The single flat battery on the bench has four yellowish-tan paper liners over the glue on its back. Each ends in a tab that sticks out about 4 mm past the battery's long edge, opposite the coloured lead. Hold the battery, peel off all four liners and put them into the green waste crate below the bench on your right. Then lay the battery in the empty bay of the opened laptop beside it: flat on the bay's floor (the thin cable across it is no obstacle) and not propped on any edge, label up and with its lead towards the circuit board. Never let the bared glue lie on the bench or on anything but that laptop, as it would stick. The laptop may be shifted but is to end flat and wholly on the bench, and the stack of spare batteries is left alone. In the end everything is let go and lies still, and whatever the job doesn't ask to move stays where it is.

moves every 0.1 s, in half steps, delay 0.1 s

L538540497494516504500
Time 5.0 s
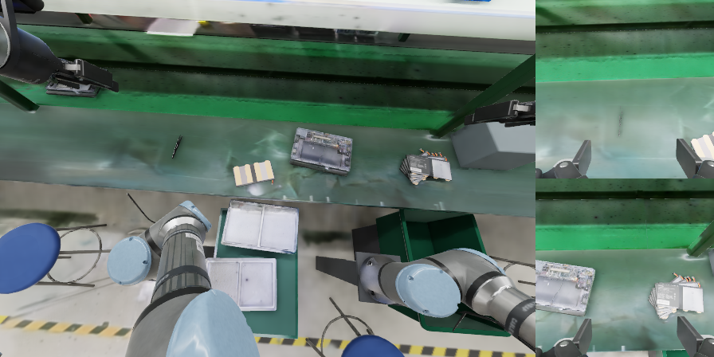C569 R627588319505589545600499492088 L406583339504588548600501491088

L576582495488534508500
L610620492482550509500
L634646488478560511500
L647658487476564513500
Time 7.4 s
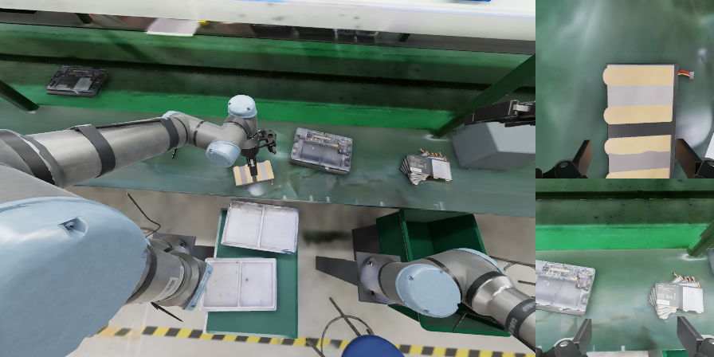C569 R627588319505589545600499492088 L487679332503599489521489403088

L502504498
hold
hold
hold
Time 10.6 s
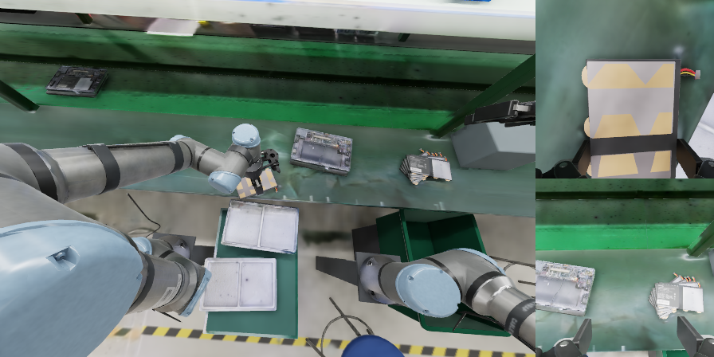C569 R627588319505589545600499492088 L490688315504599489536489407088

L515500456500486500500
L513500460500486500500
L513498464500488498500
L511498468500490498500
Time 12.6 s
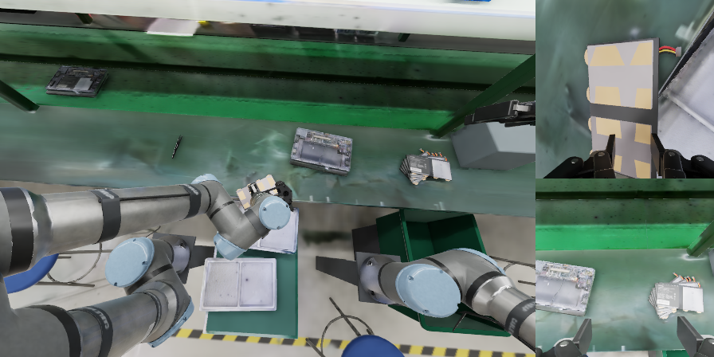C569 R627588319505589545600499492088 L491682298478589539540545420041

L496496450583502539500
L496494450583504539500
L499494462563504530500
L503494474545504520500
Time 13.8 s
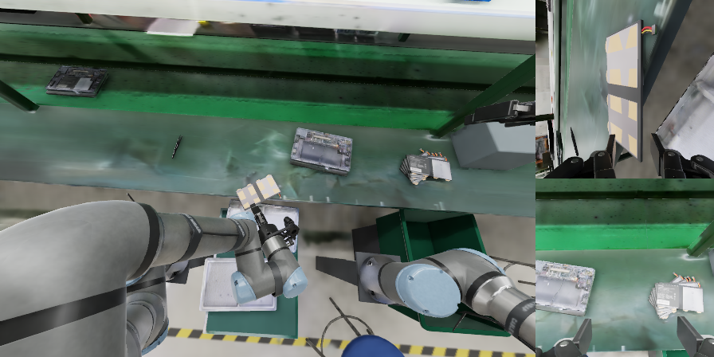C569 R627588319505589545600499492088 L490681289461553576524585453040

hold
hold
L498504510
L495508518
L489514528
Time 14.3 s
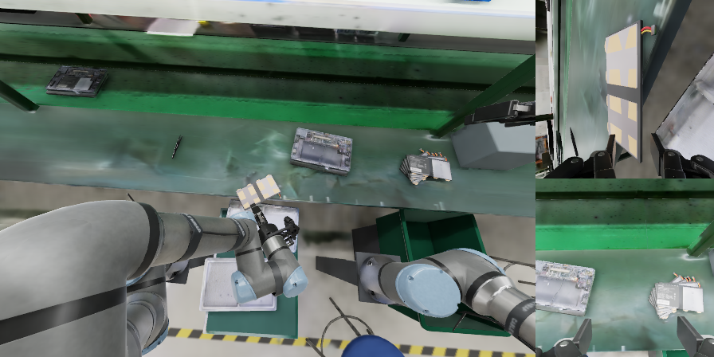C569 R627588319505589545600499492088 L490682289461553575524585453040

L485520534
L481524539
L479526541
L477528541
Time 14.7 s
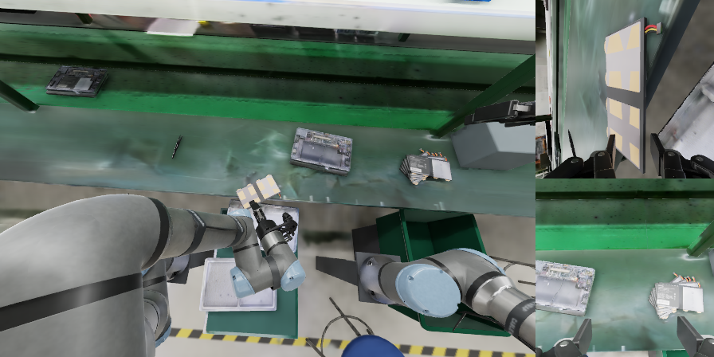C569 R627588319505589545600499492088 L489683292461553575524585453040

L477528541
L481524533
L483518525
R502502494500500502500 L487506520
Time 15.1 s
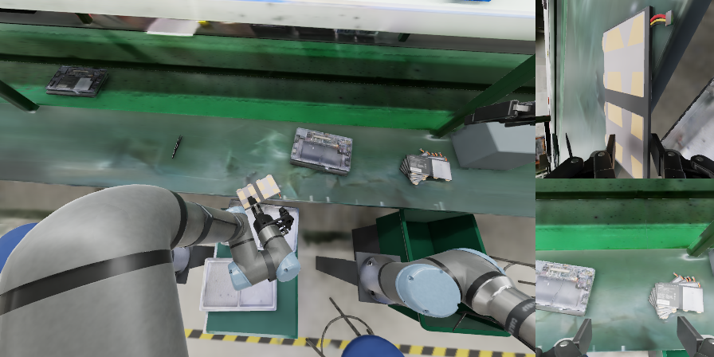C569 R627588319505589545600499492088 L486687298461553575524585453040

R504504490498500504500 L490494514
R513512474498498512460 L494478510500500500494
R521518463495496516460 L496464506500500500495
R530526447493494524460 L496454504500500500486
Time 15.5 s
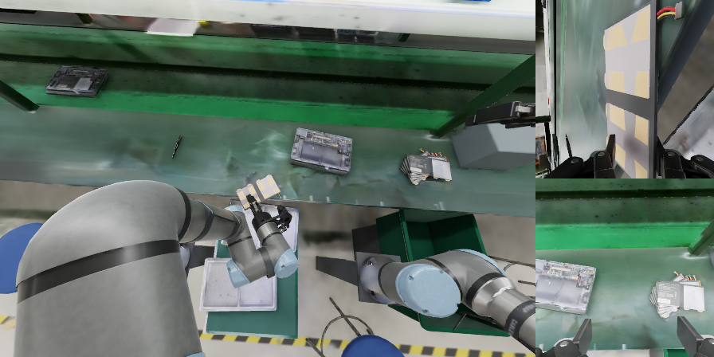C569 R628588318503590544600500493088 L485687300461553575524585452040

R534530435493494530490 L496448504500500500486
R538532427491492534460 L494452506500500500482
R541534421491492536461 L494456508500500500484
R541536419491492536470 L494468506502500500484
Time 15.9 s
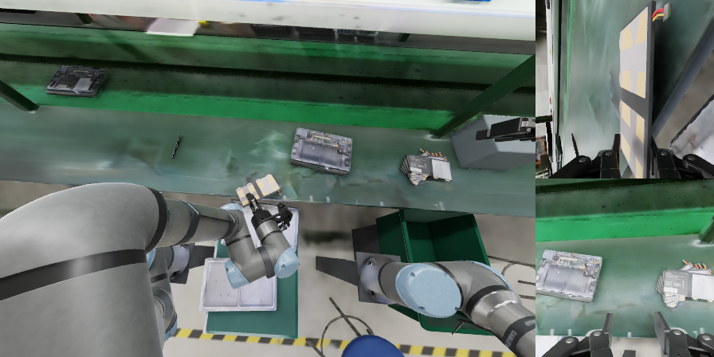C569 R631591312493591542599510495047 L485682300461553575524584452030

R541536419491492536470 L494478506502500502487
R543536419491494536484 L496486504502500502479
R543536419491494538500 L496490504500500502482
R543536417491494538500 L498488502500500500485
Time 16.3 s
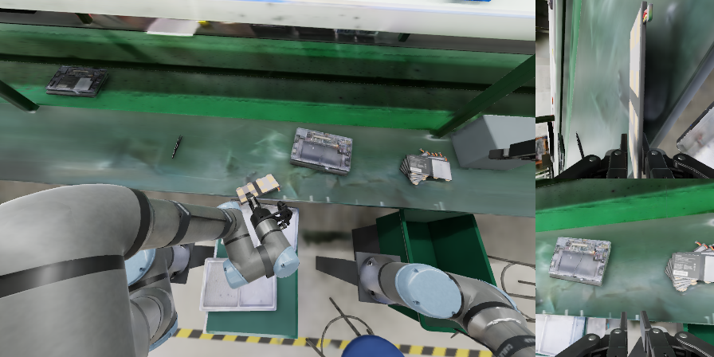C569 R637596301477590537597526498017 L484678301461553575524585453014

R543534417491492538500 L498482502500500500487
R543532419491492538500 L500456504500500500495
R543532419491492538500 L500430506500500500495
R543532419491494538500 L508406506500502500495
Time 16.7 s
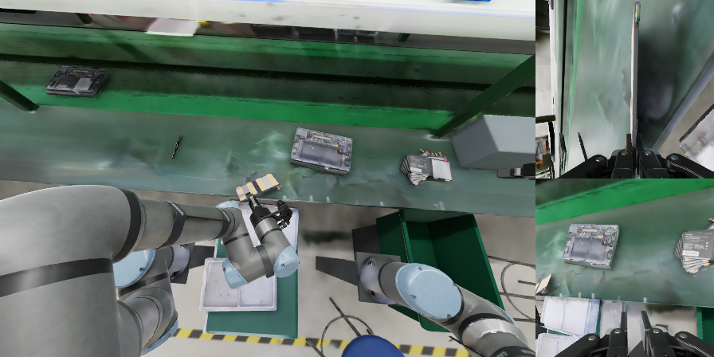C569 R642601291462587531591540499017 L484676302461553575524585453005

R543532419493494538500 L516390509502506500495
R543532417493494538500 L544392505502518500495
R543532417493494538500 L568398502502528500495
R543532417491492538500 L608414496504546500495
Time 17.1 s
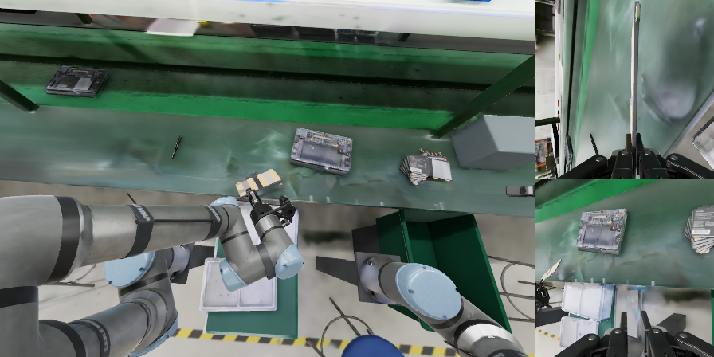C569 R647605281448581527584554500017 L486664302463553576523585452005

R545532417491492538500 L642428491504558500495
R545532417491492538500 L669440486506570500495
R545532417491492538500 L685448482508576500495
R545532417491492538500 L695454478510580500495
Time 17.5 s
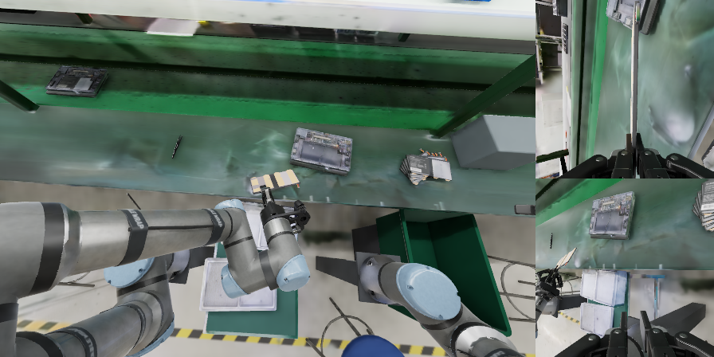C569 R652609271435573522575567500017 L502655302481552583512585449005

R545532417491492538500 L699456477512582500495
R545532417491492538500 L701458475514584498495
R545532417491494536500 L701458475514584498495
R545534417491494536500 L701458473516584497495
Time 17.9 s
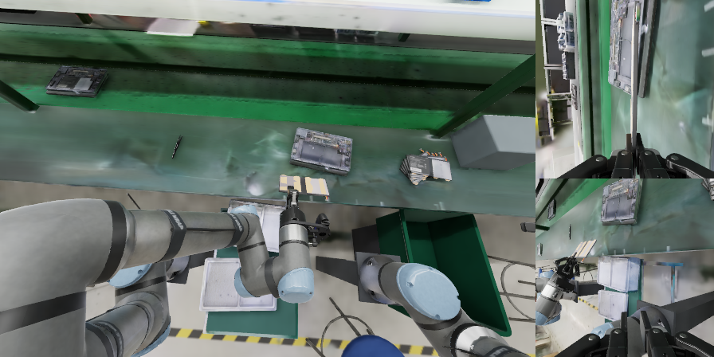C569 R658613261424563516563577499017 L526650300510549586495587451005

R545534417491494536500 L701458471518584495495
R537534423491494534500 L701456469518584491495
R530534429493494532500 L701456467520584489495
R518534445493494526500 L701458465520584487495
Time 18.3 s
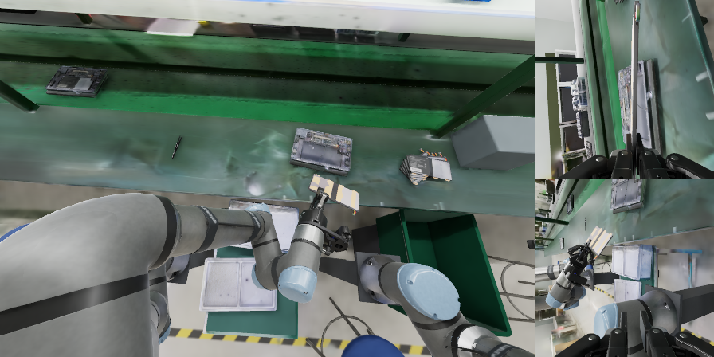C569 R663617252415551512551586497017 L550645296541544580481590461005

R505534456495496520500 L699460463521584483495
R489534472498496514500 L699464459521584481495
R477534483498498508500 L700468457521584479495
R466536493 L698472455519584475495
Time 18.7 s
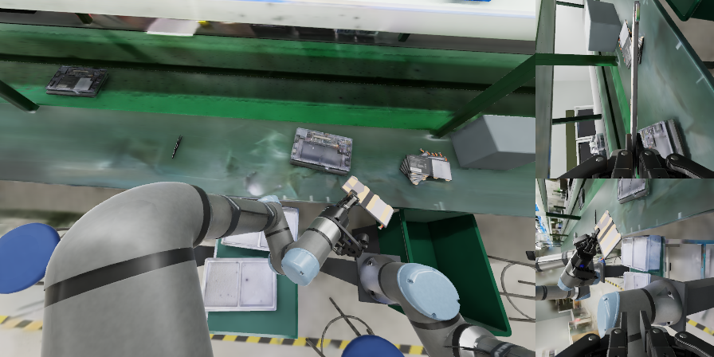C569 R664621246411544509544590496017 L575640292570534563475594476005

R462536499 L698474453517584473495
R458534501 L696480448515584468495
R458534503 L694486446513584466495
R456534505 L682492446511580466495
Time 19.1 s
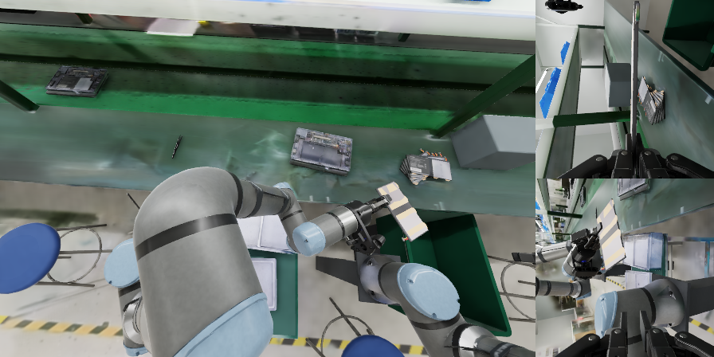C569 R660626245410542509542591496017 L599637286591522536481598491005

R456536505 L672496448509576466495
R456536505 L650498451507568470495
R456536505 L632500456503560472495
R466526503 L591502467503542480495
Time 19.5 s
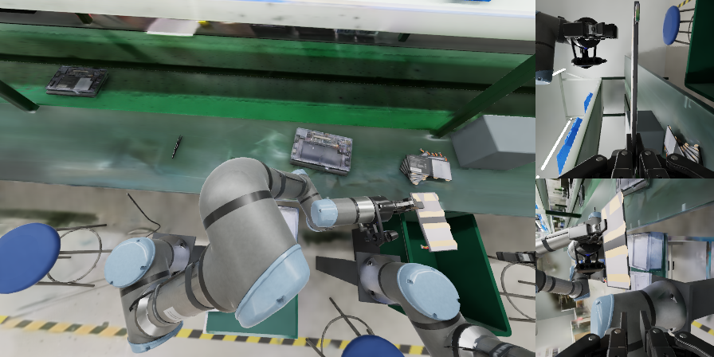C569 R654630246410542509542591496017 L621636280600507506493600499005

R478518501 L557504478500526488495
R488510502 L530504487500514494495
R494506502 L514504494500506498495
R496502500 L506504496
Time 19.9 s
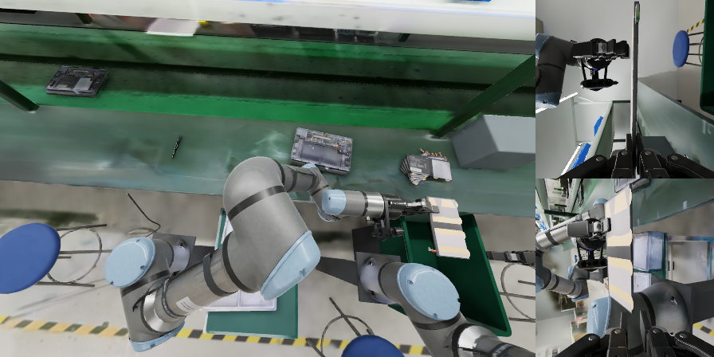C569 R651632246410542509542591496017 L630635277600500492500600500005

L504504498
L502504500
hold
hold
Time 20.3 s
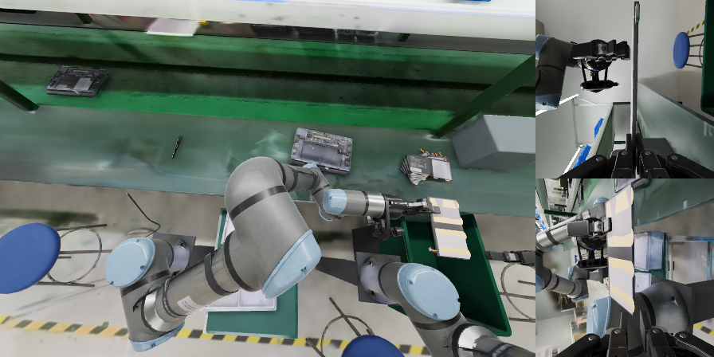C569 R651633246410542509542591496017 L630636277600500491500600501005

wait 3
R488510504502502508500
R474518505504504514500
R462528507505504520500
R454534506507506522500
R454528506505504518500
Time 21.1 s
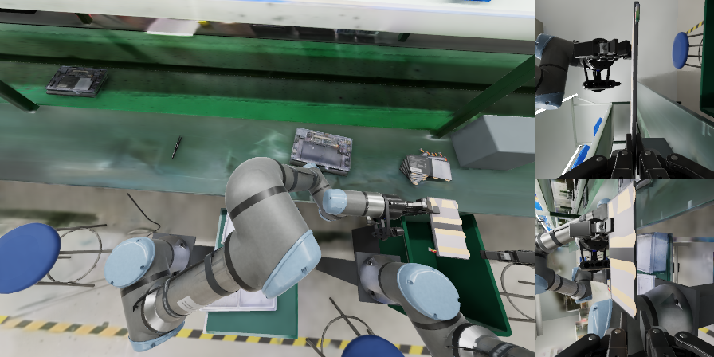C569 R648634247408538510538592497017 L630636277600501491499600500005

R458520505504504512500
R470512503502502508500
R482504501
R490498502
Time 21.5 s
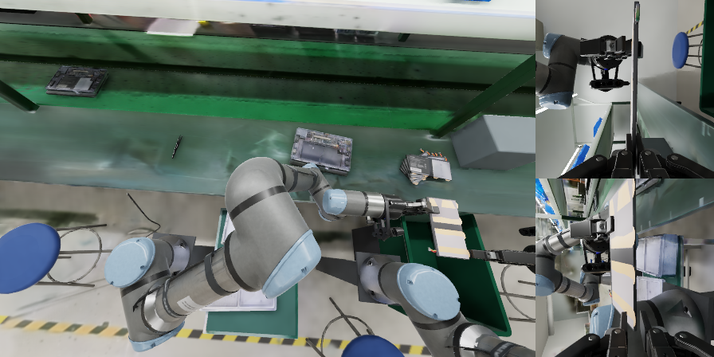C569 R643637247406532512532595497017 L630636277600501491499600500005

R496492500
R498486500
R500482500
R502478500
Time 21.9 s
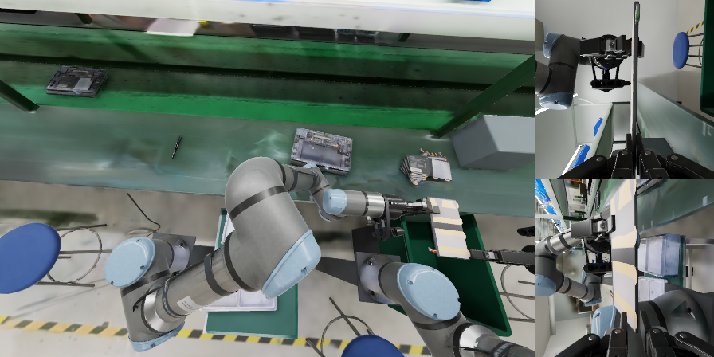C569 R642636247406531512531595497017 L630636277600501491499600500005

R502476500
R498478500
R494482502
R488488502
